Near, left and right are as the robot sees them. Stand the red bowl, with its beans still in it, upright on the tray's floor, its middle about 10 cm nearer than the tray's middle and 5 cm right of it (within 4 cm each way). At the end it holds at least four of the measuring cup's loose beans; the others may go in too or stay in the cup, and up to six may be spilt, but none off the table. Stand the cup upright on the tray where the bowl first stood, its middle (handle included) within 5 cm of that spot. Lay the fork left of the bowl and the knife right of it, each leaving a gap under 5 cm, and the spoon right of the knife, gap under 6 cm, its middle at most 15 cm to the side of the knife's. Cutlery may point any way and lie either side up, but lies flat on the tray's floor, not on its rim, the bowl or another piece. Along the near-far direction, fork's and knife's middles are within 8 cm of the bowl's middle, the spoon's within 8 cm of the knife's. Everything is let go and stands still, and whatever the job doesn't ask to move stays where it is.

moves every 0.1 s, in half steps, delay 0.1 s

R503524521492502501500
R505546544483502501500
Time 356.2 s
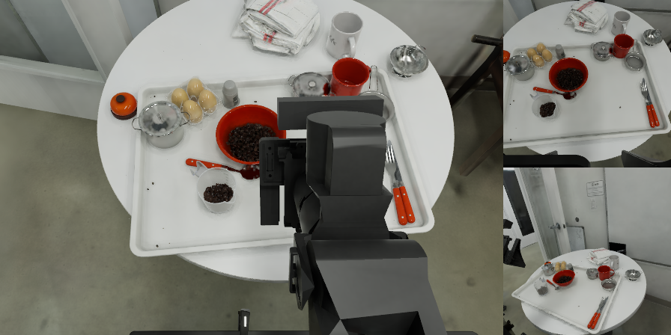C563 R521613297500569572600498502074

R506584576472506508470
R507618593466510515470
R506634600466514524483
R503630600471514530505
R498620607480516535500
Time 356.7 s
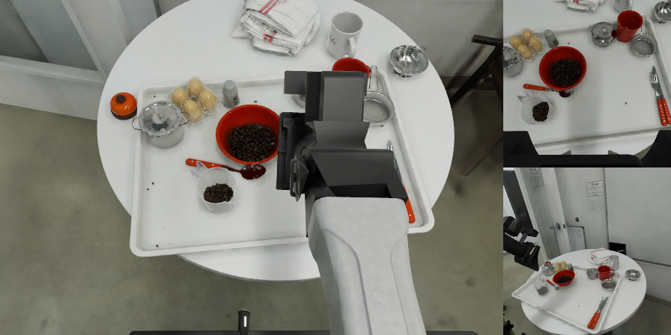C563 R523632314499582557600505495045

R495616610486516538500
R492618610489516538500
R489622607490516539500
R491626606491514537500
R492628604493514536500
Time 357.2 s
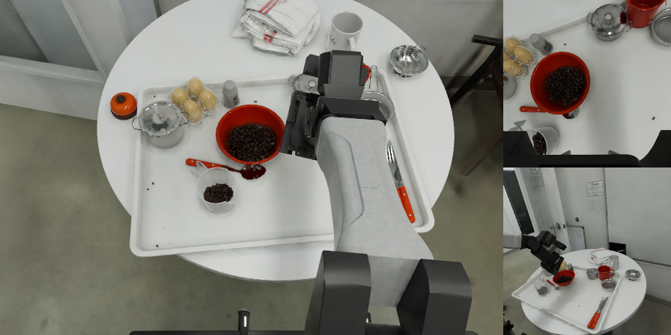C563 R523654337487585552596524485043

R491622596495510527500
R491618587497506521500
R486602568498502514500
R483592554496500510500
R483568525496498507500
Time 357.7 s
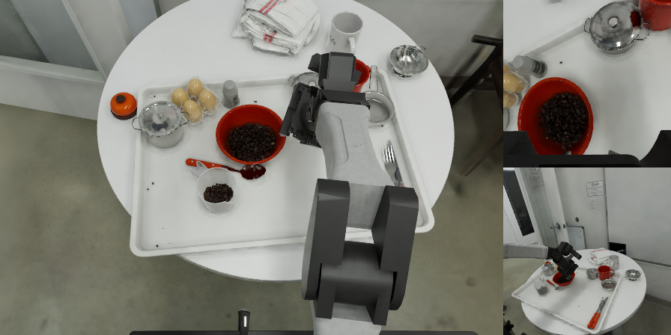C563 R523672356481582554592534481043

R486550507495498506500
R488540490492500506500
R489538488492500506500
R489538488490500505500
R489538488490500505500
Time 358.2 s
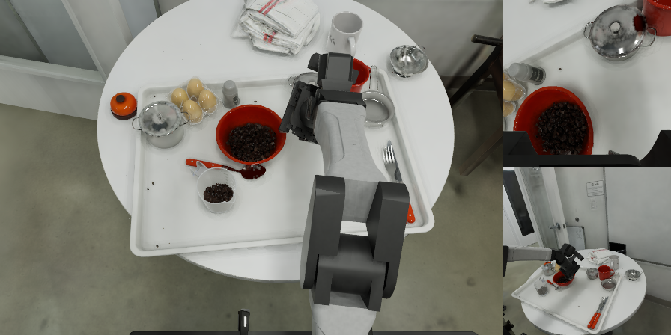C563 R523674358480581555592535481043

R491538489492500503500
R492530488492500503500
R494516492
R495504496
R497498497
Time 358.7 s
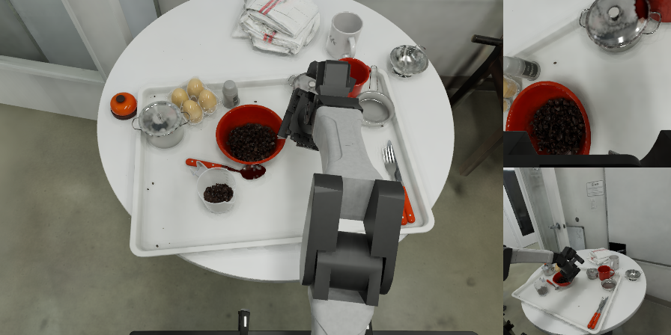C563 R522679357479583552591536480043

R497498497
hold
hold
hold
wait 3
R496512505500498500500
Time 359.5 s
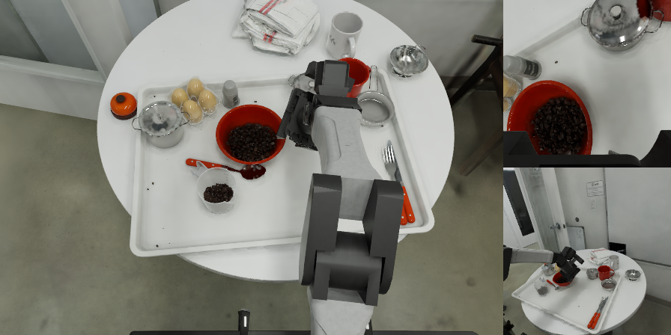C563 R521679356479583551591536480043

R491526513
R489534519
R487544515500496500500
R488544514
R491538516
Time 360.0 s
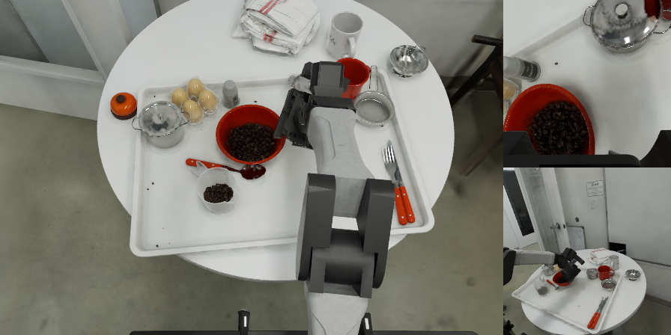C563 R519684359478583551591536481043

R493532520503498500500
R493530518
R494522510
R496516505
R499510502
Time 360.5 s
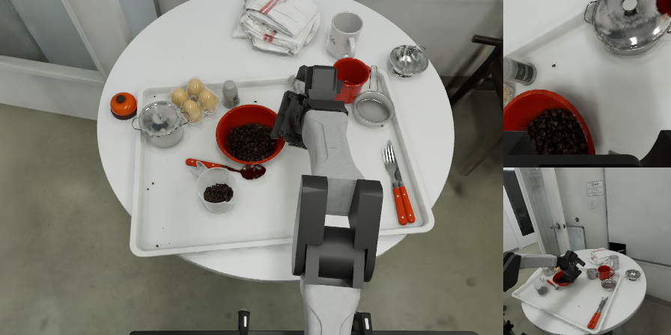C563 R518688362477582552592536483043

R500508500
R502508501
R500510500
R500510500
R501508498
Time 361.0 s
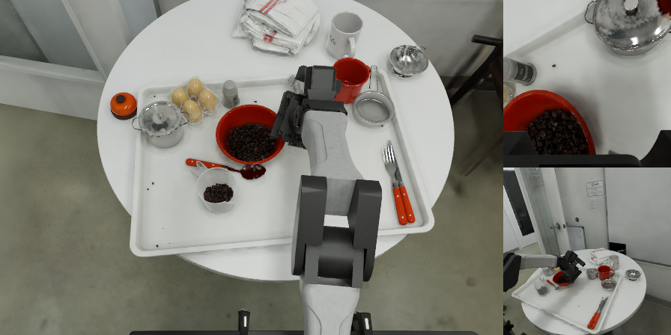C563 R518689362477582552592536483043

hold
hold
hold
R502498501503500500460
R502498501503500500460
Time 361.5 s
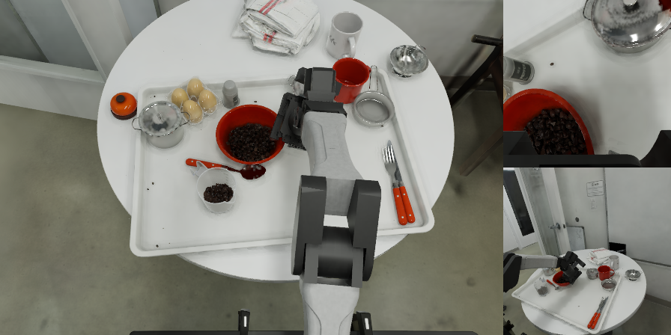C563 R518689362477583552592536482030

R500498500503500500471
R500498500501500498492
hold
hold
hold
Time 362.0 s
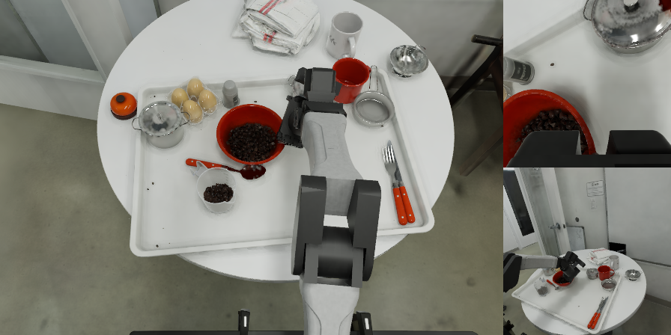C563 R518689362477582552592536483003

R500472503
R500444506
R511408496
R520374489500502500498
R537360466504506498498
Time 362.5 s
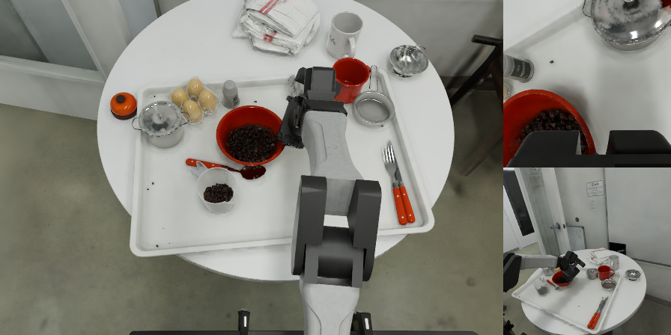C563 R518688360477584548591536481002

R550352448510508498498
R571378430513512498498
R585410436518514497498
R588450438518514497498
R582472439518514497498
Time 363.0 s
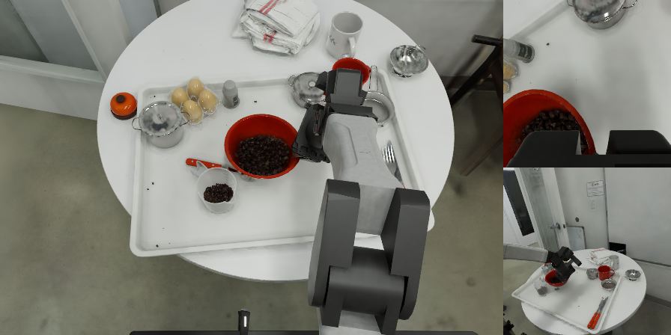C563 R528674340481586546589535472002

R572486444520510496498
R569490451522508496498
R562498471525506495498
R557508486528506495498
R545510510527502497498
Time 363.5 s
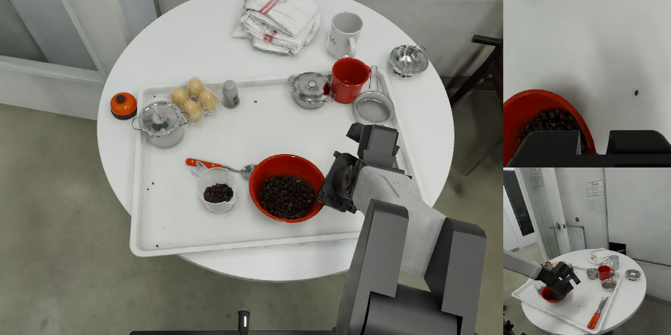C563 R539685320485588546587534463002

R533508523525500495498
R523500541525496495498
R516506540521496497498
R512508529514496499498
R508510518509498502498
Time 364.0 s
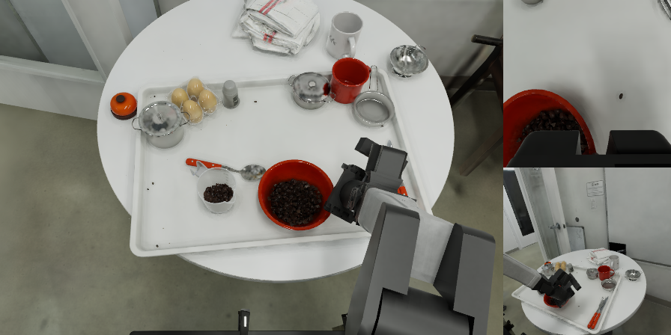C563 R542688322488584553587535466002

R508506512506498502498
R506502511
R506500511
R508500509
R506500508
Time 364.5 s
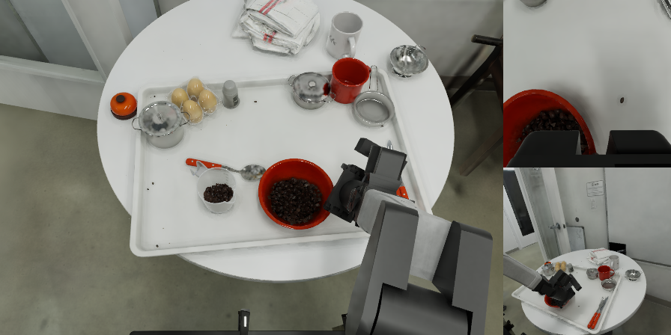C563 R542689322487583554587536467002

R506498508
R505496510
R502494510
R502494510
R502494510
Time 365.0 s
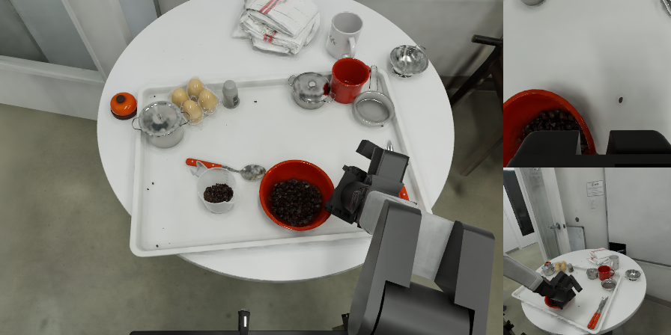C563 R542689322486583554587536467002

R503494508
R502494507
R502496504
hold
hold
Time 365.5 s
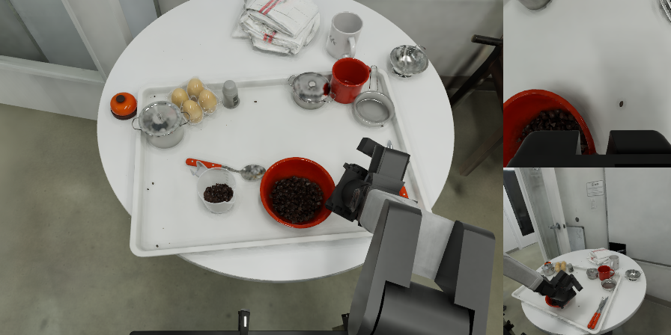C563 R543688323486582555587537467002

hold
hold
R500500500498500499534
R500500500498500499534
R500502497498500499528
R498504493497500500507
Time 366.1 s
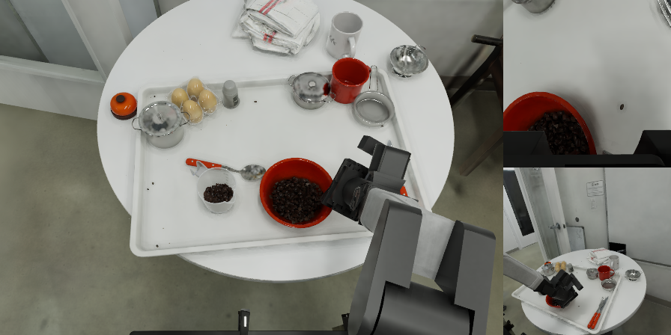C563 R543688324487582556587537468038

R497506492
R497506492
R498506490
R498506490
R501478496503500497500
R504452498508500497500
R510422498514502493500
R515394497522502490500
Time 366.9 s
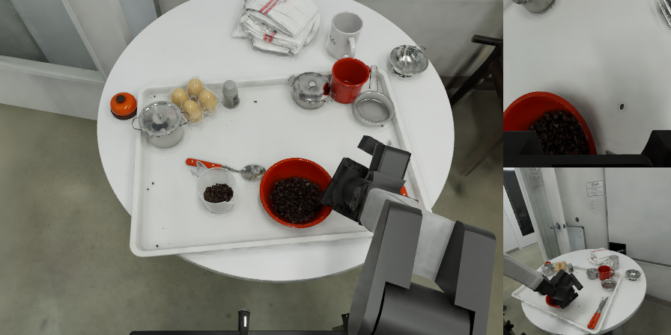C563 R543686323487581557587537468037

R500372497530496481500
R482370493535490475500
R437392488536476468507
R397412488537466460507
R363438490538456456505
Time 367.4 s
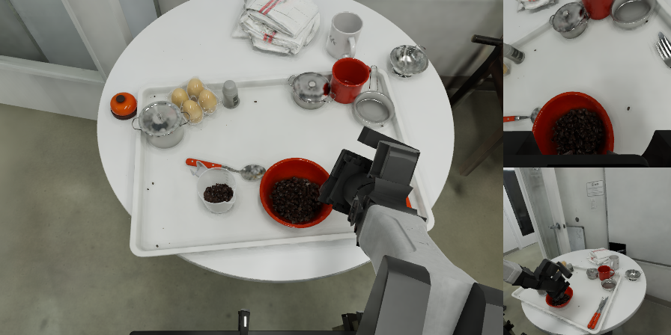C563 R535666320489572569594530483044

R358454490541452456500
R365464497542454457500
R374468502542456460500
R372470511544458464500
R369474514543460469500
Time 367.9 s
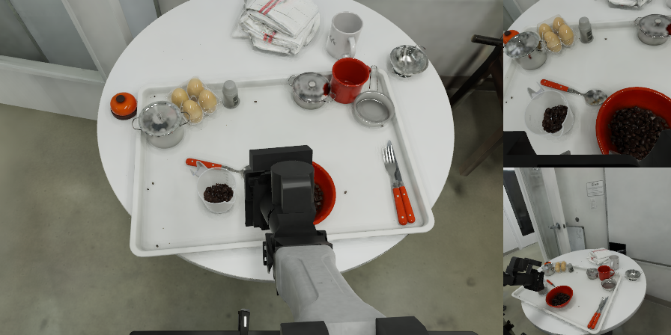C563 R501666315476563574597509525044

R380490520534466476500
R390514524523472483500
R428540531509484487500
R452540546505494491500
R476510546510500495500
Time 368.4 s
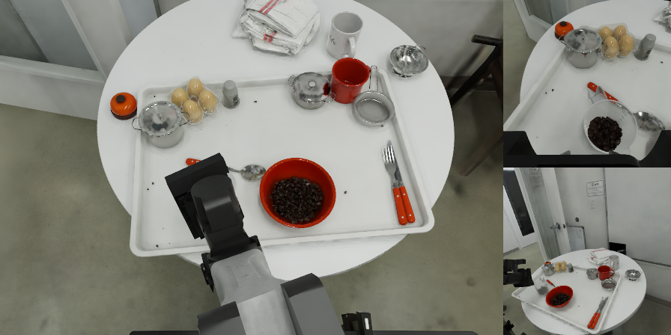C563 R479672316465560572589497546044

R490490536511502496500
R496480523511502499500
R496480520510502498500
R494482519508502499500
R494482519508502499500
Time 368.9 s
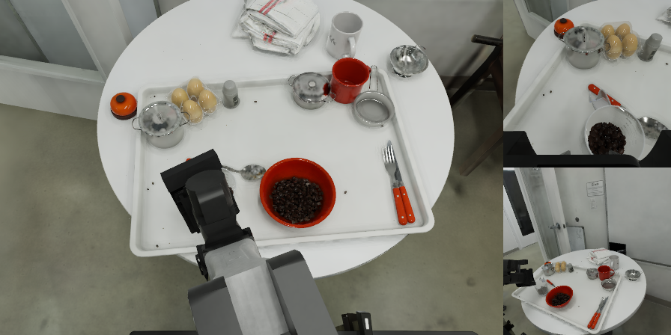C563 R479673319466560573589495546044

R495486515508502499500
R498490509
R500496503
hold
hold
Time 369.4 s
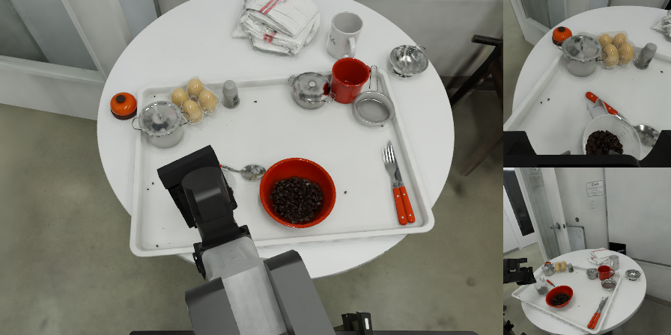C563 R478671321467557575589493545044

hold
hold
R492518509496500499500
R483534520
R481544526494500498500
R483548520491500498500
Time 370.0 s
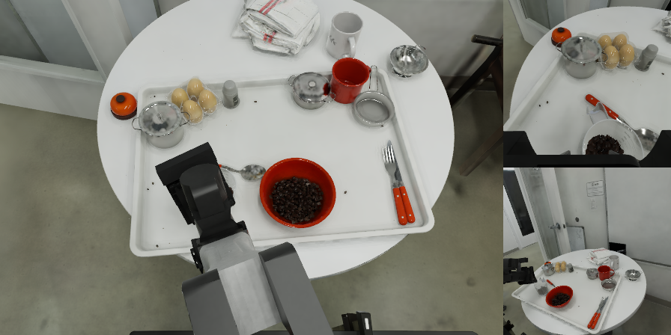C563 R476674324467557575589493545044

R488544516493500499500
R489540519493500499500
R490540518493500499500
R490542518493500499500
R493532508493500499500
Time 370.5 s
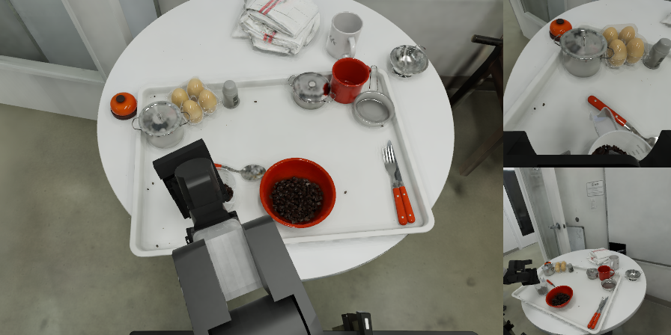C563 R473681329467559574589493546044

R498524499493500499500
R501516493
R501514493
R501514493
R501514493
R501514493
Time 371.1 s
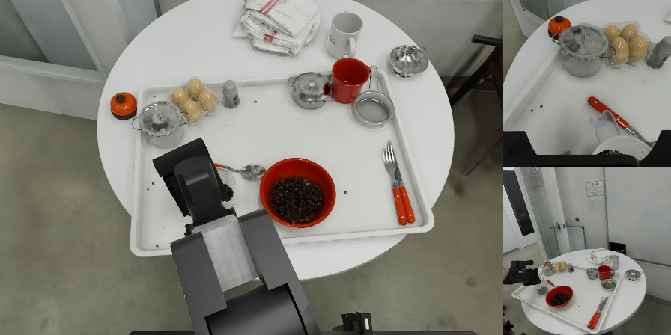C563 R473682330467559573589493546044

R501514490
R501510490
R501506493
R500504494
hold
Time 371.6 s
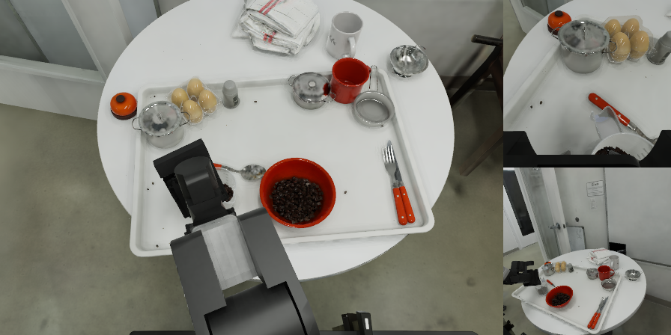C563 R473684329468561572589493546044

hold
hold
R498500499502500501460
R500500500500500500460
R500500500500500500471
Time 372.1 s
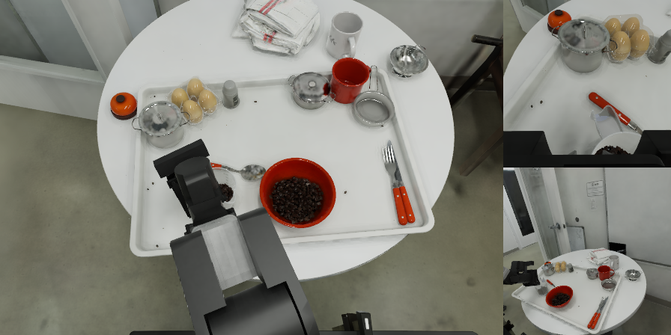C563 R473684329467561572589493546009

R500500500500500500492
R500500500500500500492
R500500500500500500492
R501476498504500501492
R501450498507500504492
R515414495490510518492
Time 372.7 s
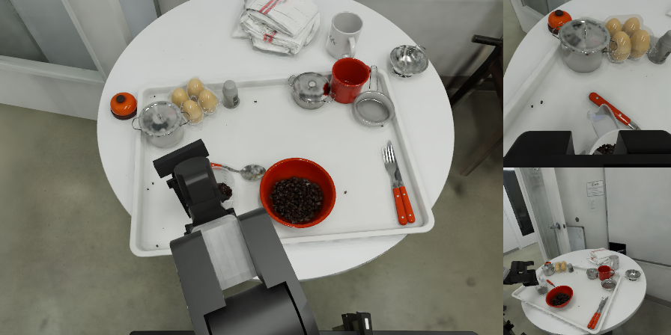C563 R473684329467561572589493546009

R529378491471518530492
R543368490457526547493
R561370500453532557493
R571402495448536563493
R571434476441534565493
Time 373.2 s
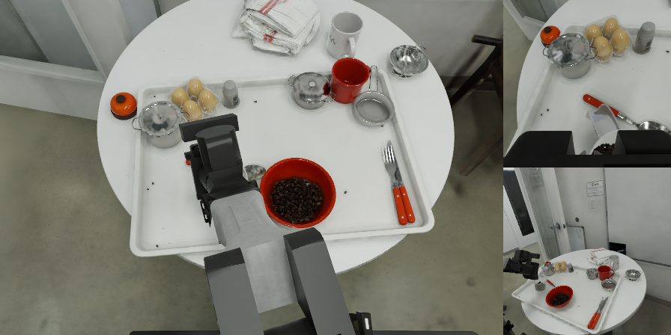C563 R483667329464568563593524528008

R569446470437532567493
R566436475438532568493
R566436491443534569493
R565452498443534569493
R558478497438534571493
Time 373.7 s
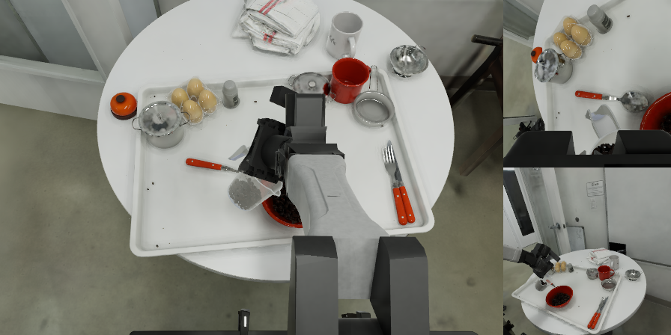C563 R501657330451571551579561490008

R551490494434534573493
R535496499436536574493
R528492508440536572493
R518490513447534568493
R514488515455532561493
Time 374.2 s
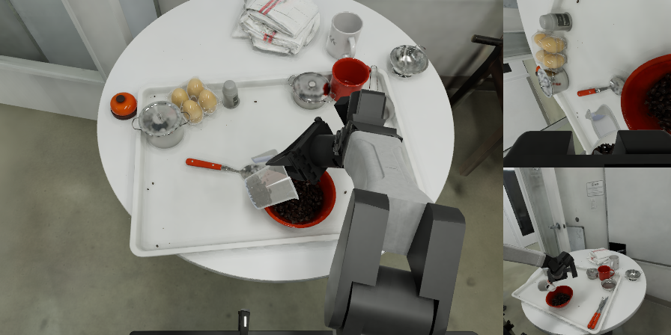C563 R511662333435566539543573448008

R514484515460528555493
R517482514464526551493
R523480520468526549493
R525478517469526548493
R528472516469526548493
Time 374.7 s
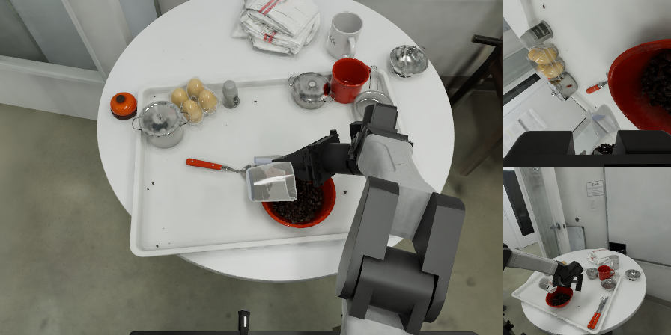C563 R514665335425556536513566426008

R528468516471526549493
R528464516472524547493
R528460516474524546493
R524464515484516534493
R518468513493510523493
